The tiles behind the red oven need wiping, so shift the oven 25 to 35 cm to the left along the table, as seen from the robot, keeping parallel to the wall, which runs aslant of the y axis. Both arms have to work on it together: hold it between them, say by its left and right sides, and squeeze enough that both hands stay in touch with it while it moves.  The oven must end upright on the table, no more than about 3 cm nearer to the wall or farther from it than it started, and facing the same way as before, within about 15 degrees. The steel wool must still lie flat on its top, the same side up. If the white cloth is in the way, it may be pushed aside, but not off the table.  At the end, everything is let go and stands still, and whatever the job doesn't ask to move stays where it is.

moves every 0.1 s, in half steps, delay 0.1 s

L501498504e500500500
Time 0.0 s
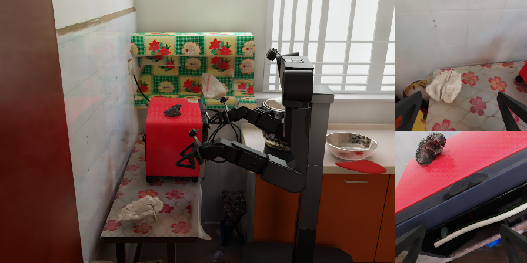C520 R514669738407534514525531592099e630681719 L478670624407535511512502599099e593682599

L501494518506504503500e500500500
L499484538513510508500e496500499
L500476557518516512500e491498495
L502468570522520513500e487498494
L505458576526522514500e482498490
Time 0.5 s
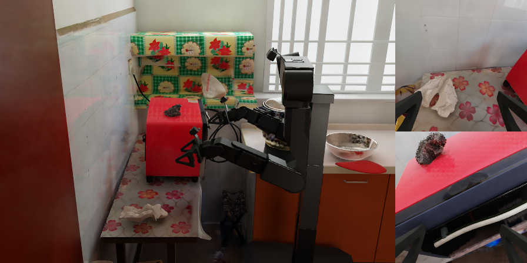C520 R514669738407534514525531592099e630681719 L478668632406529521519492598099e592682599

L506450584532522516500e478496489
L511442591537524517500e474496489
L520438596541526516500e474496487
L527438593544526514500e474494487
L533440590546526512500e472494486
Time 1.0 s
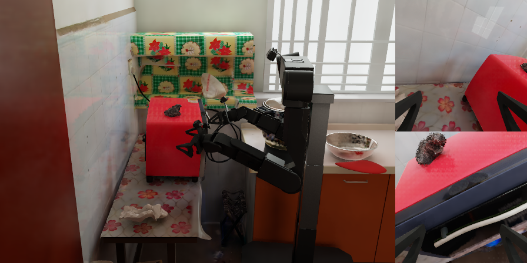C520 R514669738407534514525531592099e630681719 L481657653411506545539463584099e588681597

L538442586548526507500e470494488
L542448581549524501500e470494488
L545456574548522495500e468492488
L546466570547522491500e468492488
L547476564546520485500e470492488
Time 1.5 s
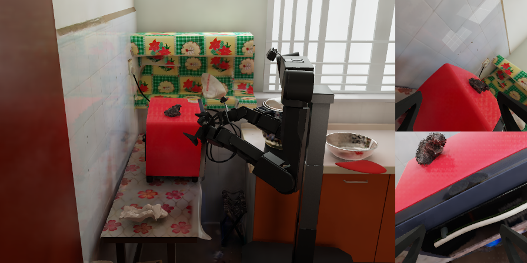C520 R514669738407534514525531592099e630681719 L490646672420482557551430549099e582680594

L545490558543518478500e470492490
L546500554537516475500e470492490
L547510550532514471500e470492490
L549518548528512468500e470490490
L549528546524512466500e473492492
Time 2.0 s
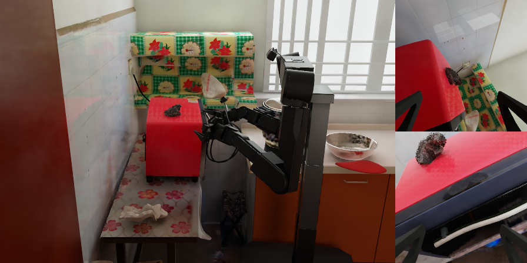C520 R514669738407534514525531592099e630681719 L500648684421480558533406513099e576678592

L551534543519512465500e475492493
L550542537513510464500e477492493
L553542533507510465500e477492493
L553540529503508467500e479492493
L550538523502508471500e481492495
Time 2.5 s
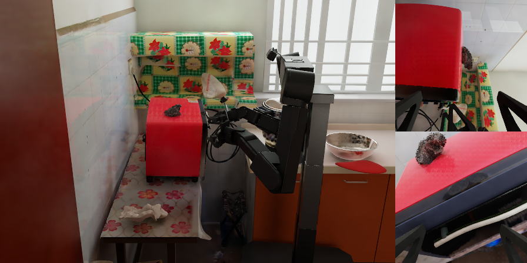C520 R514669738407534514525531592099e630681719 L511661693421501561498400498099e571677591

L547536522501508476500e483494494
L542532514497506478500e485494494
L536524511497506482500e487494496
L527512506499504490500e489496495
L517504504499504494500e492496497
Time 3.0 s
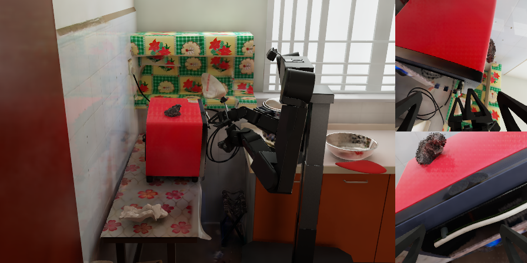C520 R514669738407534514525531592099e630681719 L520671697425518564476403499099e569676590

L508498503e494496497
L502492502
L502492502
L502492500
L502492502
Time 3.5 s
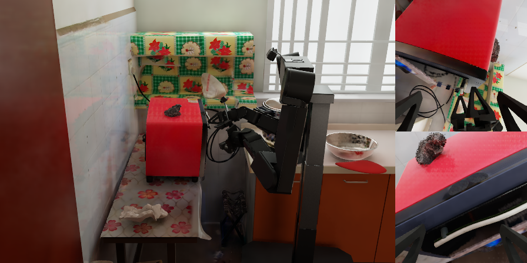C520 R514669738407534514525531592099e630681719 L522672697426520564474404499099e568676590

L502494502
hold
hold
hold
hold
R513500508497506496460 L498500516500500500460
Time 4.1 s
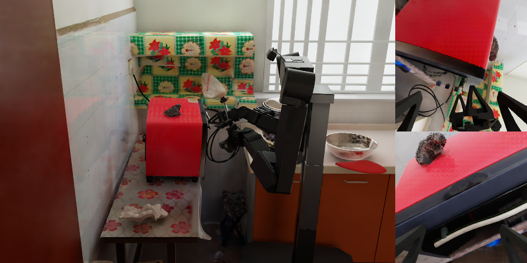C520 R514669738407534514525531592099e630681719 L522671697426519565474403499099e568676591

R527500516495512493460 L497500533500500500460
R533498536490518489460e510498511 L494498557500500502460e511524567
R536494554488522488476e503498524 L493500578502500500476e518528588
R523488561492520487491 L491504580503496495492
R511484561492520489500 L493512568
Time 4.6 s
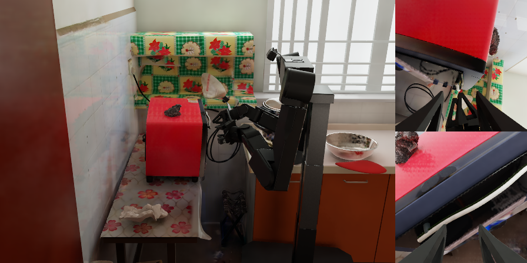C520 R521672745414546522540535585042e631681720 L521669708427517566476403499041e567678601

R498480545498514498500 L496516545
R497482537500512498500e478502533 L494508541e513508549
R503492538497512494500e481502539 L493504539e515508548
R497484533499508496500 L496504541501498496500
R495488523498508498500 L497508533
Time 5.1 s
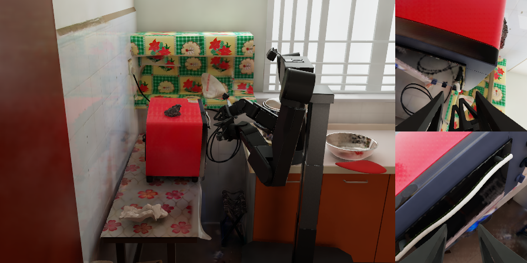C520 R522671756421553529553535577041e626682725 L520670718427518566476403499041e568680612

R497492523500508498500 L497512525
R501496522497506496500e487500520 L497506523
R499494520498506498500e487500522 L495500523
R497492521502506498500 L495500523
R496496515500504498500 L495500525
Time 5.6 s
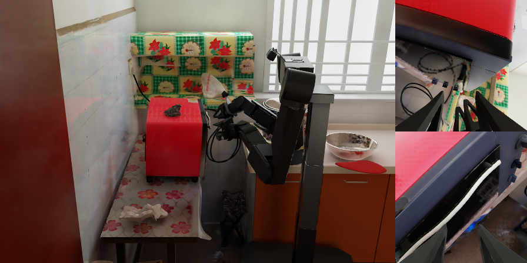C520 R522669760424556532558536573041e623682728 L520671722427519565475403500041e568681617

R494496515498504498500 L497500523
R498502512 L498500516
R498498512 L500500512
R499502508 L499500510
R499502508 L501500510
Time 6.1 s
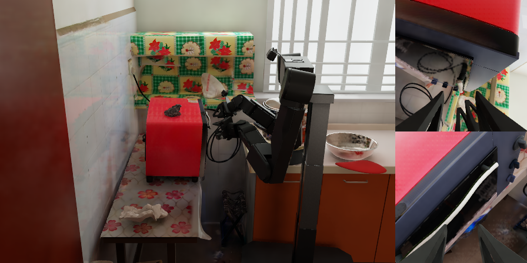C520 R522669761425557533559536572041e621683729 L519671724427520565474403500041e568680619

R499502508 L499498510
R499502508 L501498510
R499500506 L501500506
hold
hold
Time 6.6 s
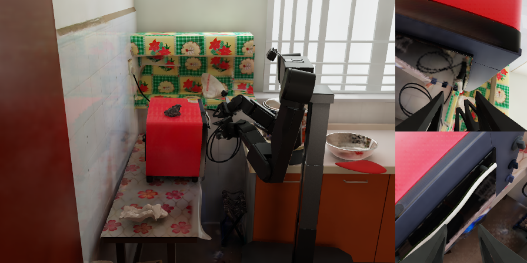C520 R522669762425557533559536572041e620683730 L519671725426519565474403500041e568680620

hold
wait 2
R497498508496504503500e494500501
R494492527486516512500e480502499
R487486552471530522500e459504496
R486486571458542528500e440506492
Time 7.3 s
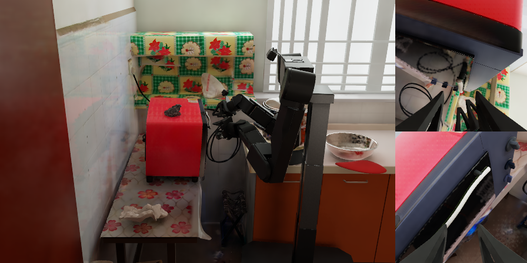C520 R521668766425556535563544564041e617683730 L519671725426519565474403500041e568680620

R487490577446548532500e428504488
R489498568440548533500e423502485
R492508558440544531500e427500482
R492512542445538526500e435498483
R491514525454528521500e447496483
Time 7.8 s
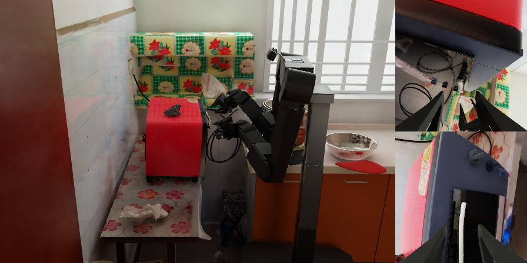C520 R519666784425554540560580506041e601683729 L519671725426519565474403500041e568680620

R491510507471514512500e468498486
R498510498488506504500e488500490
R499508492
R499508490
R499508490
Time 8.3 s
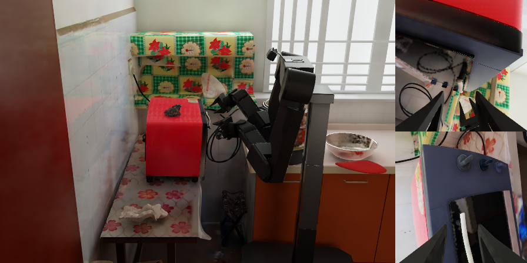C520 R518667788425554539554583487041e595683728 L519671725426519565474403500041e568680620

R499508490
R499506492
R499502496
hold
hold
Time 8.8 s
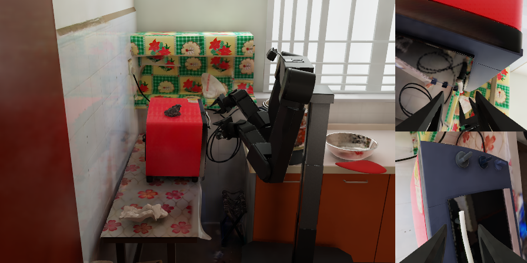C520 R518668787425554538553583486041e594683727 L519671725426519565474403500041e568680620

R490508501500500500483 L491502511500500500483
R478516505500500500483 L483506525500500500483
R484518502496500501492 L485504520500500500491
R482512504 L480500517
R483506508e493498511 L478500513
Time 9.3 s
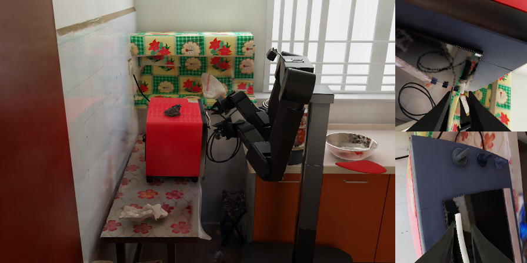C520 R515671787425555537554583486023e594683726 L518673729427520565474404500023e567680623

R481508507e494498513 L476500516
R489506508 L481496509
R487502508 L483498506
R485500508 L481498507
R483500510 L479496509
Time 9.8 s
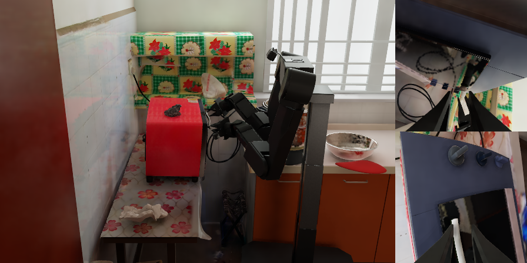C520 R513674788425555537553583485024e593683726 L516674732427520565474404500023e566680626

R489500508 L483494506
R491500507e501498518 L486496504
R491500507e503498520 L486498504
R495500509 L486494504
R496498503 L488494502
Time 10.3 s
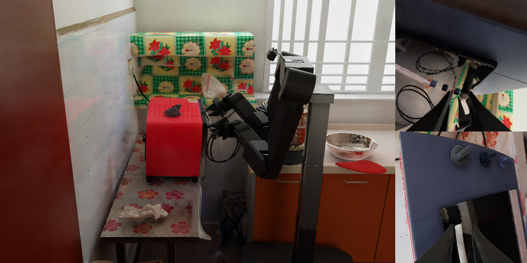C520 R510674789425554538552584485024e592682728 L514674733427520565474403500023e565679627

R496498501 L490494499
R496496501 L492494499
R496496501 L492494497
R498496502 L492494499
L492494499
L496496499
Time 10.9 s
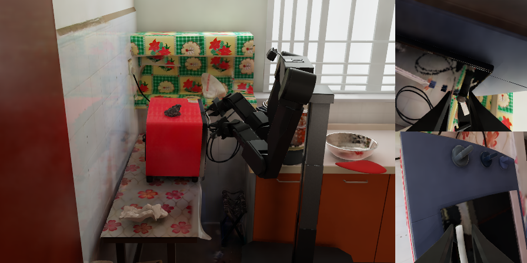C520 R510674789425554537553584485024e592682728 L513674733426519565474403500023e564679627

hold
hold
R500500500500500500476 L500500500500500500476
R500500500500500500476 L500500500500500500476
R502502498500500498488 L500500500500500500488
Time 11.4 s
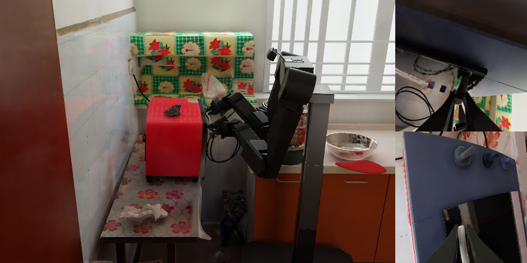C520 R510673789424554538553584486011e592682729 L512673733426519565475403499013e564679628

R500502498500500498489 L500500500500500500487
R500502498500500500490 L500500500500500500487
R500502498500500500489
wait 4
L500498500500500512490
R500500498 L500498498499500524490
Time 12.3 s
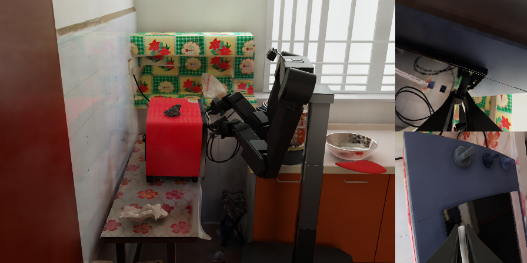C520 R510673789425554538553584486011e592682729 L512673733426518565476403499013e563679627

L500500498498500531490
L500502500498502531490
R482484486501494506490 L509494507501504518490e471490492
R464468477501490510490 L516486512503506506490e473490498
R455458468502488512490 L525476519505510503490
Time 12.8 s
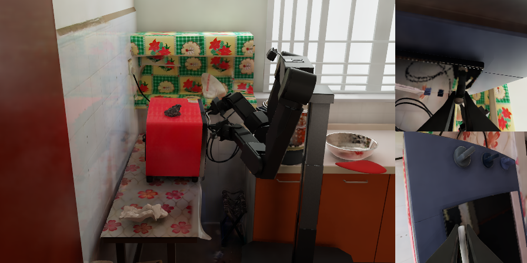C520 R510673789425554538553584486011e592682729 L512673733423504564494400500011e561678626

R442444460504484516490e475494510 L531470522508510503490
R433434453505482520490e469492510 L538464525508512503490
R426426446505478522490 L547460532510514503490
R428428448505478522490 L560458538512516502490
R423424442503476522490 L564456539514518502490e492496515
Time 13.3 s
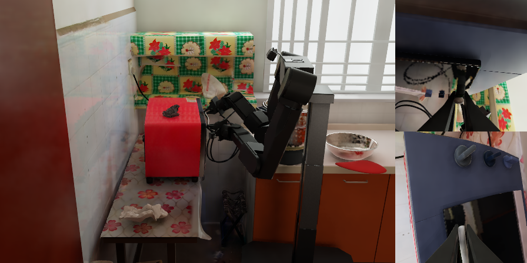C520 R508672788424553538552585487011e592682730 L511672732423503564496400500011e558677625

R421422440503476524490 L564454541514518502490e488494516
R419418439505476523490 L566454541512520502490
R420422436503476524490 L566456539512518502490
R422424436503476522490 L568456537512518502490
R424424432503476522490e463490507 L568456535512518502490
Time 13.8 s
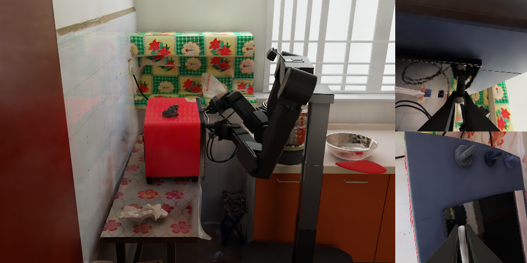C520 R508671788423552538551585487011e592682730 L510672733423503564496400499010e556676624

R424424430503476522490e463492507 L567456533512518502490
R425426428505474522490 L567456529512518502490
R429428423503474522490 L570460526512518500490e494498503
R428428421503474522490 L570460523512518500490e494498501
R428428419503474522490 L570460521512518502490
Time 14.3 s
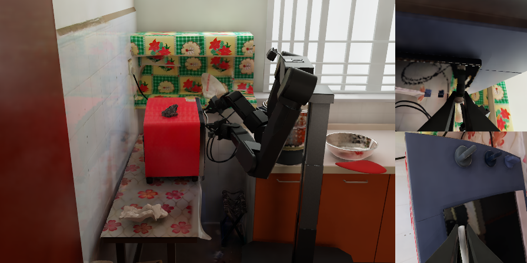C520 R507670788424552539551585487011e592682732 L510671733424503564496400499010e554675624

R429428415503472522490 L569460519514516500490
R429428413503472522490 L569462517514516500490
R429428411503472522490 L569462515512516500490
R429430411503474524490 L568462513512516500490
R429430411501474524490 L568462513514514500490
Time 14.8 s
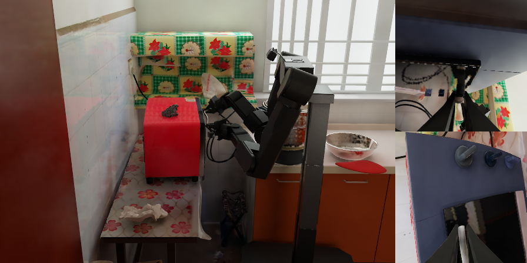C520 R507670787424552539551585488011e592682732 L510671732424502565496400500010e553674623

R429430409501474522490e469494496 L568462513514514500490
R429430411501472522490e470494500 L568464513514514498490e503502495
R429432409503470522490 L568464511514514498490e503502494
R500500500500500500490 L500500500500500500490
R500500500 L500500500
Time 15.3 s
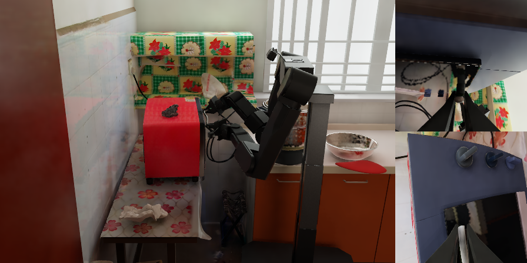C520 R507670786424551540551585488011e593682731 L510670730424502565496400499010e552674621

R493492505 L501496510
R486484504503496506490 L500492512
R486484500501496506490 L499488510
R486486500 L499488510e508504511
R486484500 L500486512e508504511
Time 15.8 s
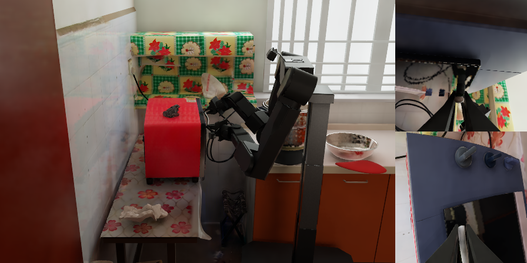C520 R508671786424552540551585488011e594682731 L511672730424503565496400500010e551674621

R486484500 L499488510
R486484500 L499488510
R486484500 L500488512
R468468488501492510490 L511478519508504501490
R452452474502488514490 L522470525512506500490
R438438464503484520490 L531464532512510500490
R427422454505480523490 L540458537512512500490
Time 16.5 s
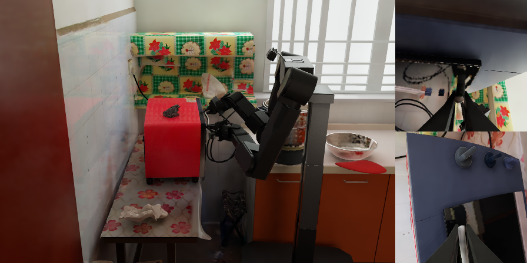C520 R508671786424551540551585488011e594682731 L511671730424502565496400499010e552674621

R420412445506476525490 L546452540514514500490
R414406435504474528490 L557450545516516500490
R409402430506472527490 L563448546516518500490
R414404431506472527490 L565450545514516500490
R409400424506470529490 L569446547516518500490
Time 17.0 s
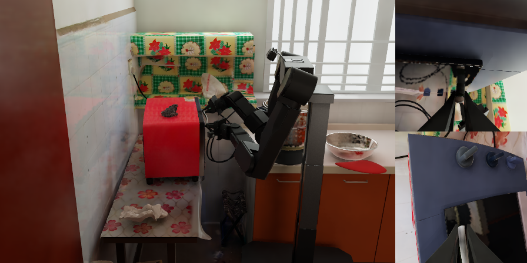C520 R506669786423550540550586488011e592682732 L509670731424501565496400498010e552674621

R414404423504472528490 L571448549516518500490
R416404423504472528490 L571450547516518500490e502500526
R416404423504472528490e453488509 L573450546516520500490e502500526
R419408425504472528490e457488510 L575452546514520502490
R420408422506470525490 L579454547514520500490
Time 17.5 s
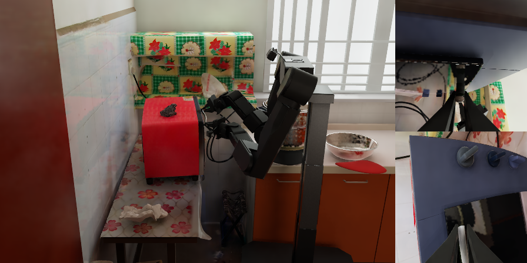C520 R504668787422549540548587489011e592682733 L508668731424501564496400497010e550673622

R422408418506470525490 L583456547514522500490
R422408418506470527490 L583456547514522500490
R422408418506470527490 L583456547514522500490
R422408418506470527490 L583456547514522500490
R424408418504470526490 L583456547514520500490
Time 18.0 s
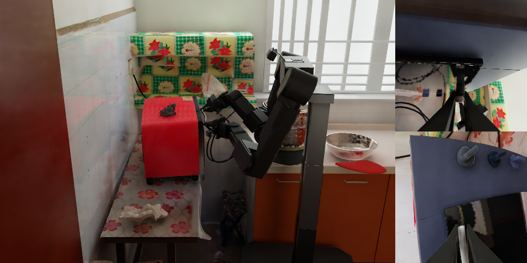C520 R504668787422549540549587489011e592681734 L508668731424500565497400497010e550673622

R424408418504470526490 L583456547514520500490
R424408420506470527490 L583456547514522500490
R424408420506472527490 L583456547514522498490
R424408418504472528490 L583456547514522498490
R424408418504472528490 L583456547514520500490
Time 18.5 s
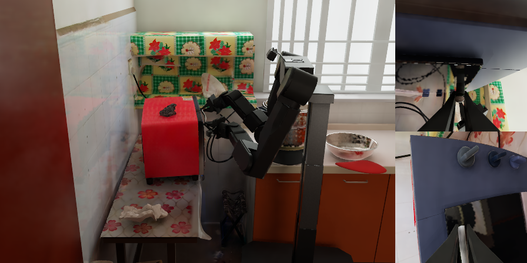C520 R504667787422549540549587489011e592681734 L508668731424500565497400497010e550673622

R424408418504472528490e458490502 L583456547514520500490
R424408418504472528490e458490502 L583456547514522500490
R426410418506470525490 L585458545514522498490
R428410415506470525490 L585458543514520498490
R428410415506470525490 L585458543514520500490
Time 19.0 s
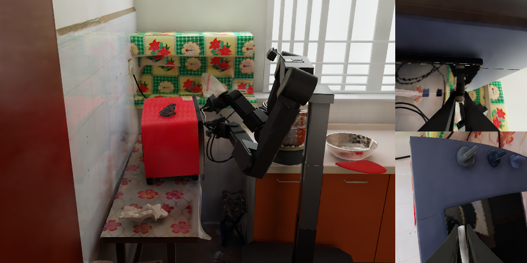C520 R503667787422548540548587489011e592681735 L508668731424500565497400497010e550673622

R428410415506470525490 L585456543514522500490
R427410413506470525490 L584458541514522498490
R427410413506470525490 L584458541514520498490
R427410413506470525490 L584458541514520500490
R427410413506470525490 L584458541514522500490
R427410413506470525490 L584458541516522498490
R427410413506470527490 L584458541514520498490
R427410413506470527490 L584458541514520500490
R427410413504470526490 L584458541516520500490
R427410413504470526490 L584458541516522498490
R427410413504470528490 L584460541514522498490
R427410413504470528490 L584458541514520500490
R427410413504470526490 L584458541514520500490
R427410413504470526490 L584458541514522498490
R427410413504470528490 L584458541514522498490
R500500500500500500490 L500500500500500500490
hold
R495494505 L506498513
R490486503 L506496515
R486484500 L506490513e502500512
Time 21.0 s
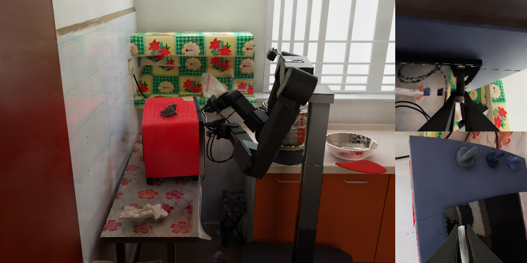C520 R504668787423549540549586489011e593681735 L509669731424501565497400498010e550673622

R486484500 L504490514
R486484500 L504490514
R474470489501492510490 L517482520506504499490
R462454477502488514490 L530476526508508501490
R453442466503484518490 L543468532510510501490
R443430455505482522490 L549466535512512498490
R436422450506478525490 L558462538514514498490
R431412441506476527490 L566454541516516500490
R429408437504476528490 L573452542516518500490
R425402430506474529490 L579450545518518499490
R425400430506474529490 L581450545518520499490
